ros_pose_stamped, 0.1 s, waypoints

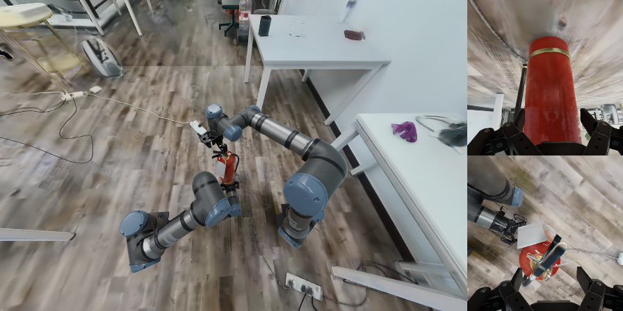R 399 36 530, -1 0 -100, 78 62 -1, 88. L 314 -24 194, 86 10 -50, -11 99 1, 88. Camera -108 -2 1287, 51 -6 -86, -7 -100 3
right_pose: {position: {x: 0.3988, y: 0.0363, z: 0.5297}, orientation: {x: -0.434, y: -0.901, z: 0.004, w: 0.004}}
right_gripper: {position: 0.0876}
left_pose: {position: {x: 0.3137, y: -0.0238, z: 0.1939}, orientation: {x: -0.045, y: 0.864, z: 0.032, w: 0.501}}
left_gripper: {position: 0.0876}

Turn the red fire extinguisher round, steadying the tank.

right_pose: {position: {x: 0.4008, y: 0.0362, z: 0.5417}, orientation: {x: -0.436, y: -0.900, z: 0.003, w: 0.003}}
left_pose: {position: {x: 0.3055, y: -0.0252, z: 0.1939}, orientation: {x: -0.044, y: 0.865, z: 0.028, w: 0.499}}
